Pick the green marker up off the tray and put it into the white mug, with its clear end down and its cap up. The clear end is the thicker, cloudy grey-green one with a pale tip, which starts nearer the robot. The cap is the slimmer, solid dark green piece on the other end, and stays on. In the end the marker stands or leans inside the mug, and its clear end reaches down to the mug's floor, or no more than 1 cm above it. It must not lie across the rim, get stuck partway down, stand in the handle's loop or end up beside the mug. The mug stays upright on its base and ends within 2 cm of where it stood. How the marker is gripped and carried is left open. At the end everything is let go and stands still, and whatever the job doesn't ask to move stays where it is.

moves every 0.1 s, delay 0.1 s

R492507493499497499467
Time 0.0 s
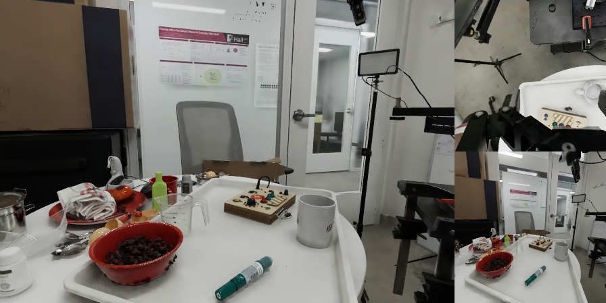C510 R573452403536593506456522413083e637372320

R484513487499494499467
R469527474498488497470
R456537465497483497478
R448546459497480496487
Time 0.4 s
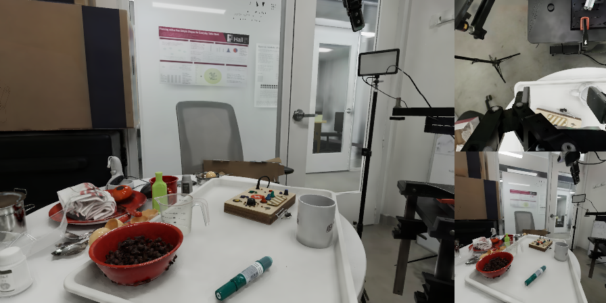C510 R569456399537592507463522410059e636372321

R446549457497480496500
R447551458496481496500
R448551459496482497500
R449551461496482497500
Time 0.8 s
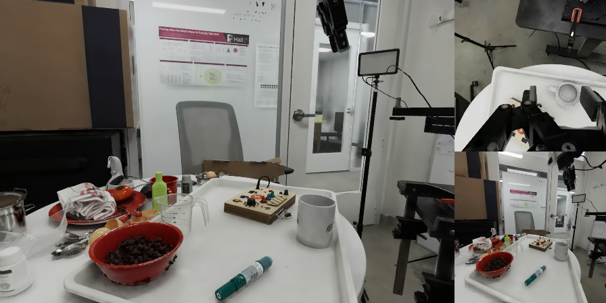C510 R553470386540591512484520403050e628371324

R449552461496483497500
R449553461496483496500
R448554461496483496500
R447554462496483496500
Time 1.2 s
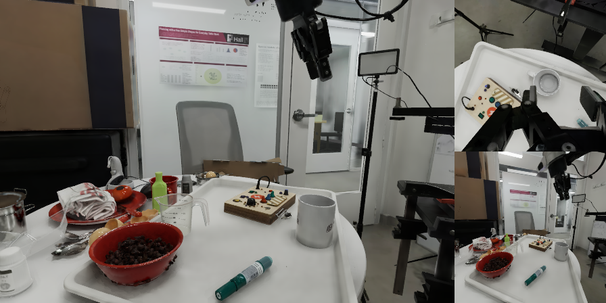C510 R540486373541590517503517402050e615372329

R446554463497482496500
R446555466497481496500
R446557467498481496500
R447559469497480495500
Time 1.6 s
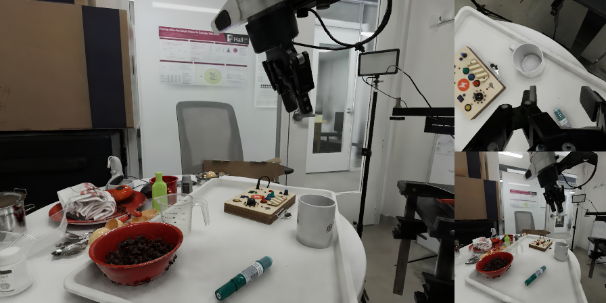C510 R526502361541589521522513403050e598376332

R447561469497480495500
R448563470497478495500
R449565471496477495500
R451568473496475494500
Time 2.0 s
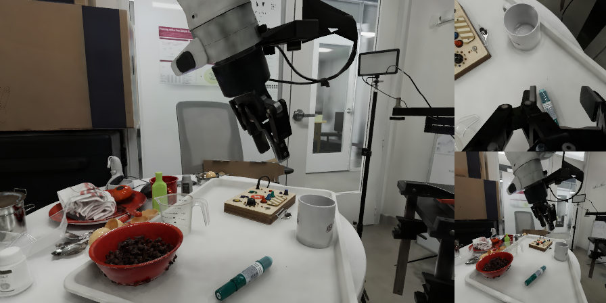C510 R513520350540588527542509410050e580385334

R453570474496474494500
R460567480496476495500
R466563484496479496500
R475550491497486497500
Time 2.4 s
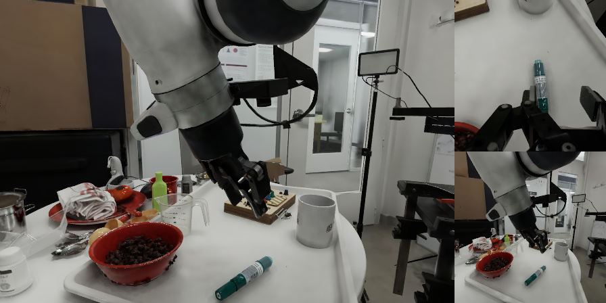C510 R503540342538587533563502422050e564398334

R481538497499492499500
R485521500499495500500
R487509502500497501500
R489502502
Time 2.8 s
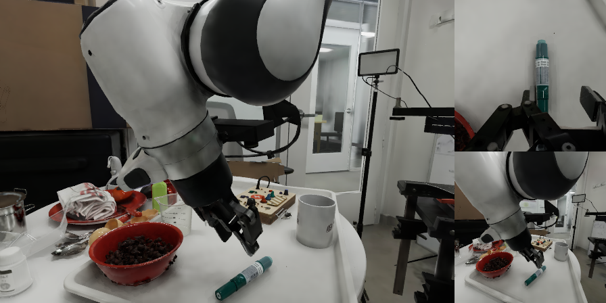C510 R500552340538586534568499427050e557408335

R491499503
R493499503
R494499503
R495500502
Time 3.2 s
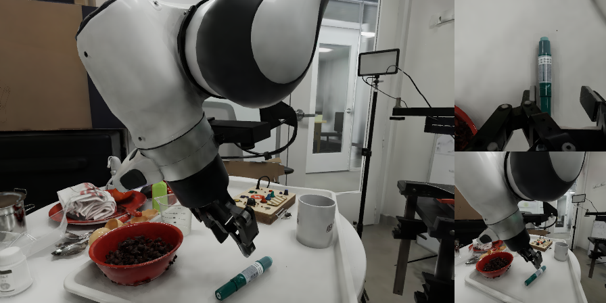C510 R499552340537586534569499427050e556408335

R496500501
R498501501
hold
hold
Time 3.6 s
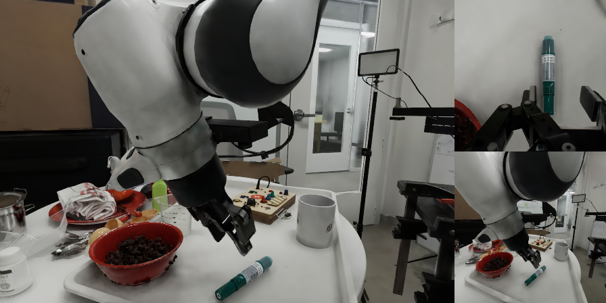C510 R498551340536587535570500428050e556409334

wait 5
R499510500
R499520501
R499535501
R499547501
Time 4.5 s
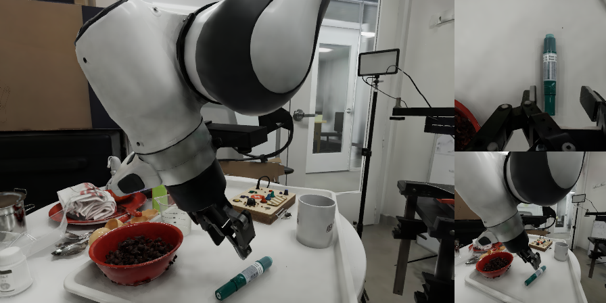C510 R498554341536587535570500429050e555410334

R498546500
R498542499
R497530499
R496520499502503501500
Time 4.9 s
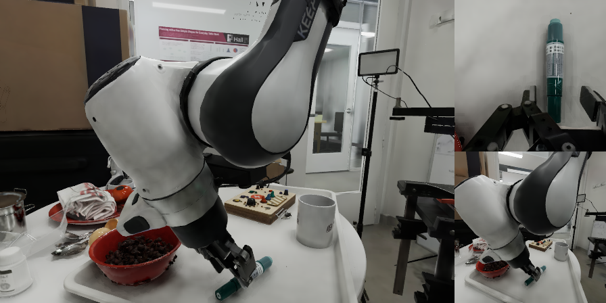C510 R498567341536587534571498430050e551419334

R496509499502503501500
R496503499502503501500
R498500499502503501500
R499499499502503501500
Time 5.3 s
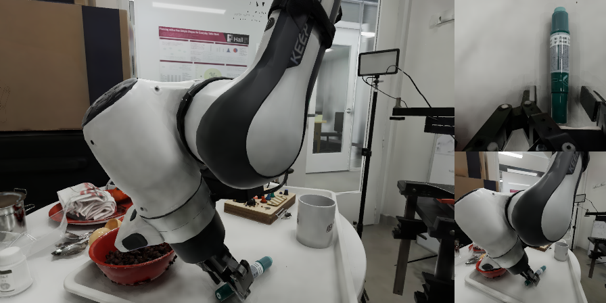C510 R497571341536587534571498430050e549423334

R501499499502503501500
R501499499502503501500
R502499499
R502499500
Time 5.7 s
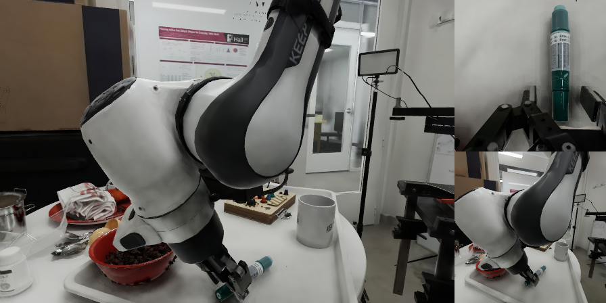C510 R497571341536587534570499429050e549423334

R502499500
R502499501
R502499501
R502499501
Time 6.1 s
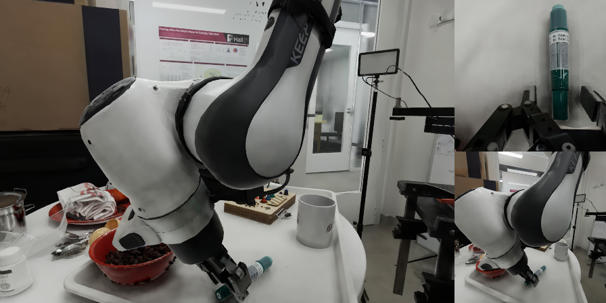C510 R497571341536587535569500428050e549423334

R502499500
R502499500
R502499500500500499460
R502499500500499499460
R501499499500499500460
R501499499500499500462
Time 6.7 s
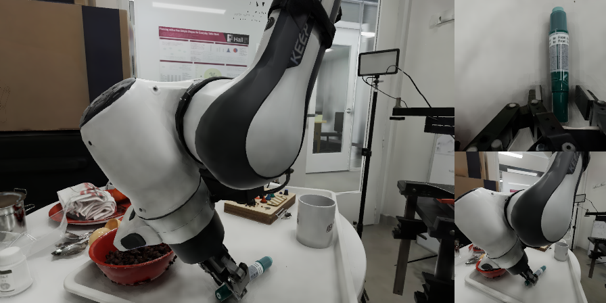C510 R497571341536586535569500428034e549423334

R500499499499500500471
R500499499499500500479
R500499500499500500479
R500499500499500500479
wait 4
R501488500
R501476501
R497468508504510505490
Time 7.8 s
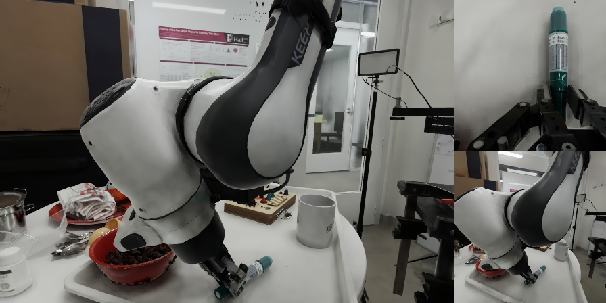C510 R497571341536586535570500428021e549422334

R494463515508519509490
R494461524513529514490
R496461530515534516490
R500461534517537518490
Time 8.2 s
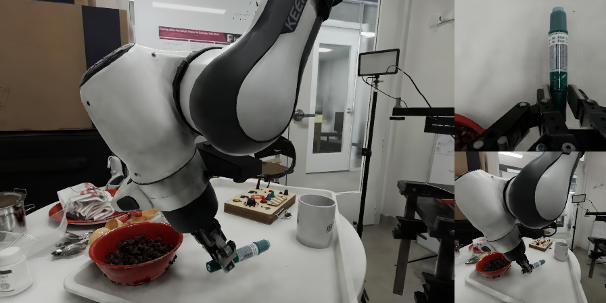C510 R494561346534587536555513417021e552416334

R503462534517538519490
R507462534517538519490
R510462533517538520490
R515463533517538521490
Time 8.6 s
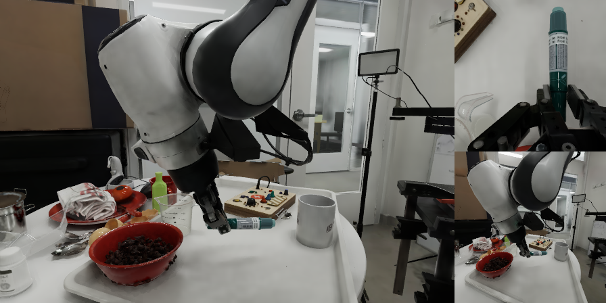C510 R494550359533586539517535408021e556408334

R519464533517538521490
R524464532517538521490
R528465531517538521490
R532466530517538521490
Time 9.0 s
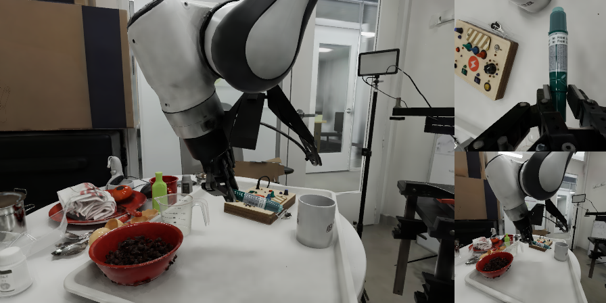C510 R499540371532585543474551418021e562400334

R535466529517537522490
R539468527518537522490
R541469525518536521490
R544471522518536521490
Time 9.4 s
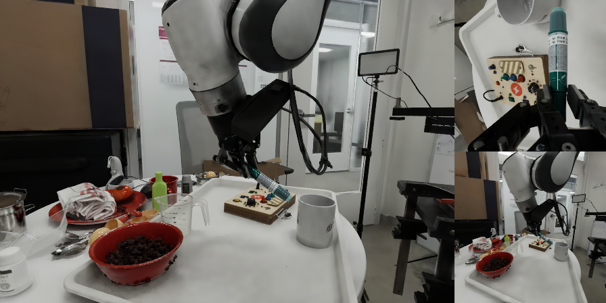C510 R509531382533583545435555447021e570392333

R545473519518536522490
R547476516518535522490
R548478513518535522490
R549482509518535522490
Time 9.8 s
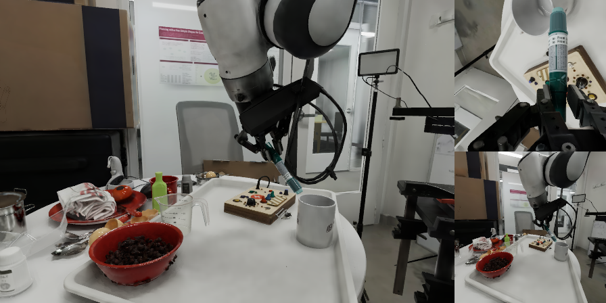C510 R523524390535580548412547487021e579385333

R549484507517535522490
R549488503517535522490
R548490501517536522490
R542493498516532520490
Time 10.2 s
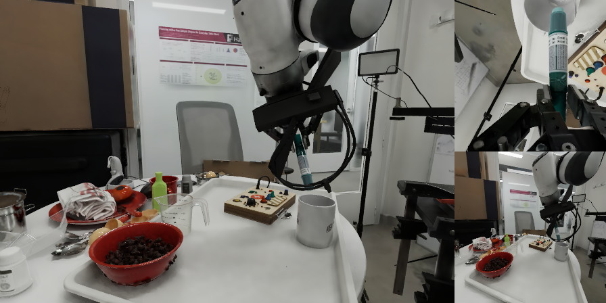C510 R537520393538578549408530524021e587380333

R537495496515529518490
R526496496512522515490
R518497496509517512490
R508496498506510508490
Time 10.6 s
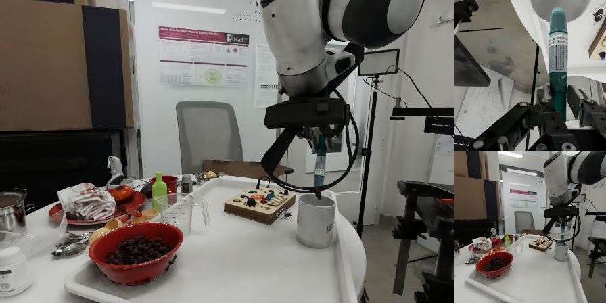C510 R551520392541577548418507557021e595377334

R501496499504505505490
R497496501503502504490
R495496502502500503490
R495495502
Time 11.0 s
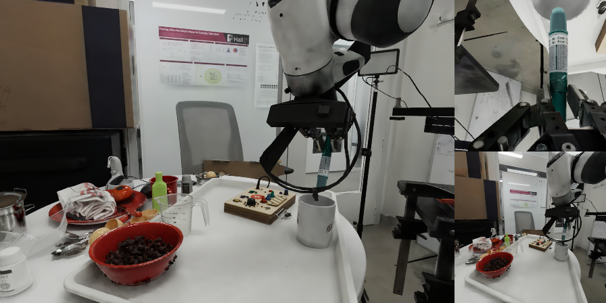C510 R554520391541577548422502563021e597376334

R495495502
R496496501
R497498501
hold
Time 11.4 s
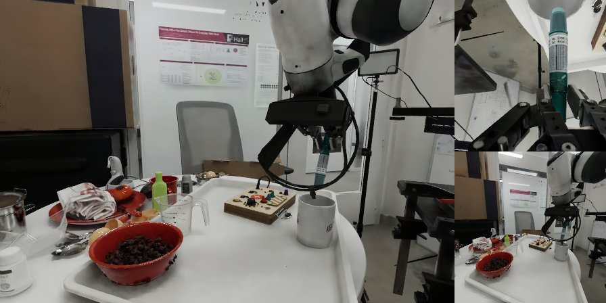C510 R553519392540577549422500563021e597376334

hold
hold
hold
R499509498
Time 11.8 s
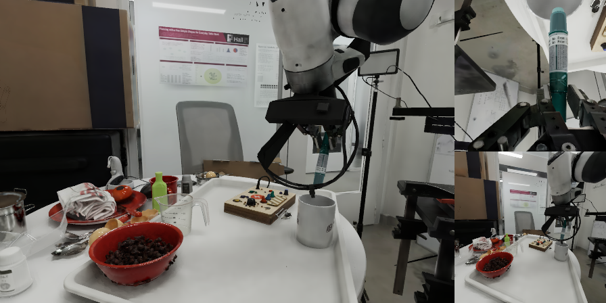C510 R553519392539578549422500562021e598376334

R498517497
R497529495
R496540495
R495548496
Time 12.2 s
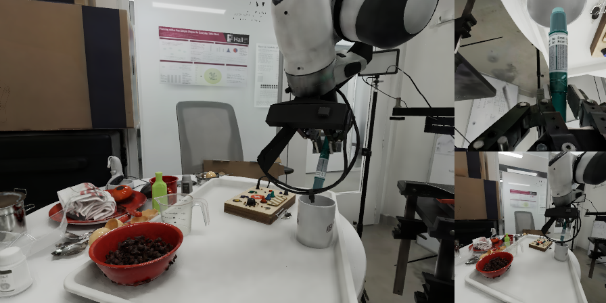C510 R552523390538579548422499562021e595377334

R494553496502500497490
R492550498502500497490
R490547500502500497490
R490540501502500497490
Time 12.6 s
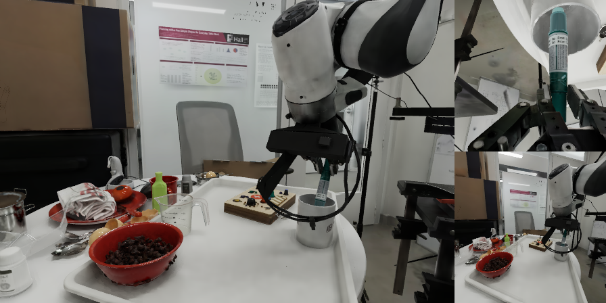C510 R552535388538579548422499563021e584382333

R491535502e458529488
R492527502e466524487
R494522501
R495515502
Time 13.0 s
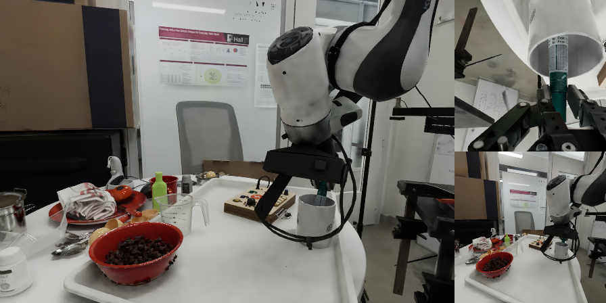C510 R551543387538578549422500562021e575388331

R496511502
R497508503
R498507503
R498507502
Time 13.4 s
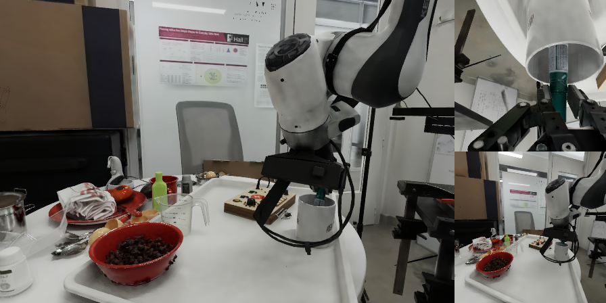C510 R550544387539578550421499562021e572390330

R498507501
R499506501
R499504500
hold
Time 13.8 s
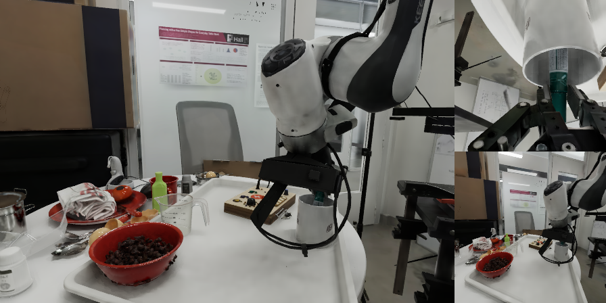C510 R550546388540577549422499563021e570391329

hold
hold
R500498499
R501498499
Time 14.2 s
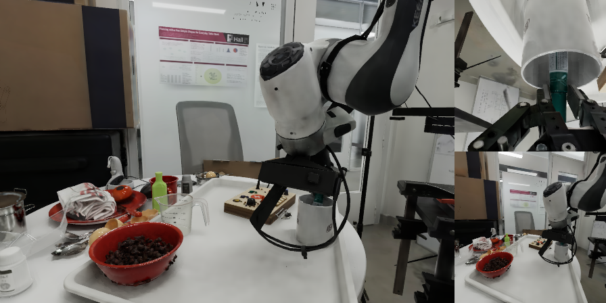C510 R550547388540577550422500563021e569392329

R501498499
R501498499
R501498499
R501498499
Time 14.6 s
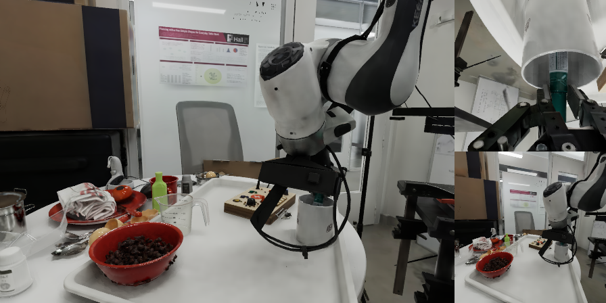C510 R550547388540577550422500563021e570392329

R501498499
R500498499499500501529
R501498499499500501529
R501498498500500501529
R502499498500500500521e500499493
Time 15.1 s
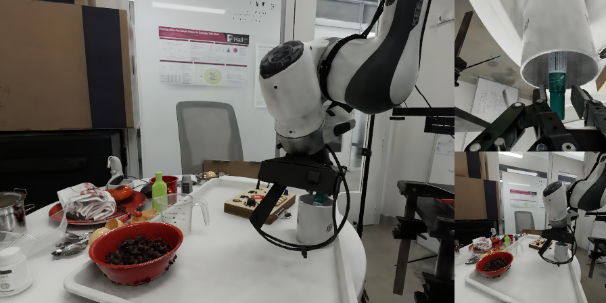C510 R549546388540577550422500562033e570392329

R500492496500500500513e505495490
R497485494
R490468488
R487452483
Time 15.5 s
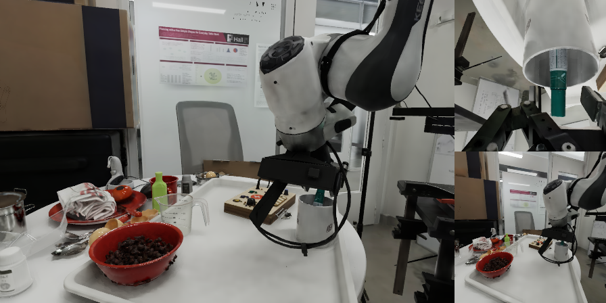C510 R549544387539578549422500563051e572390328

R488443482
R490439482
R495449485
R499460489
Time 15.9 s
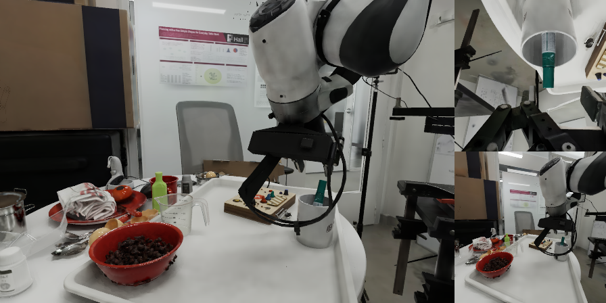C510 R543530382538578550421499562051e582383327

R502476494
R504487497
R504494499
R504497500502501498500
